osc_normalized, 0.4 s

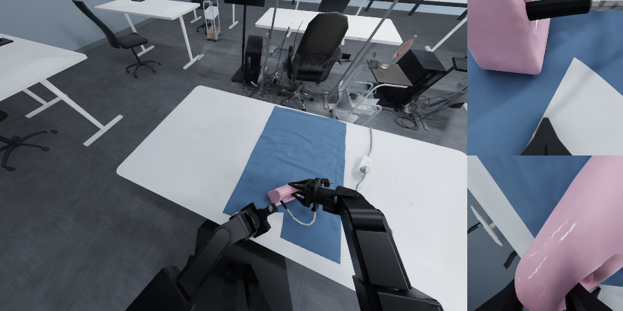R 369 -195 80, 43 69 -58, -67 -19 -72, 34. L 283 -91 13, 31 -62 -73, -89 -45 0, 0. Base. Camera 217 26 590, 51 1 -86, 1 -100 -1

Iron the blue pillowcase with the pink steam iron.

[0.118, 0.297, 0.000, -0.003, -0.005, 0.047, 1.00, 0.000, 0.000, 0.000, 0.000, 0.000, 0.000, 1.00, 0.000, 0.000, 0.000]
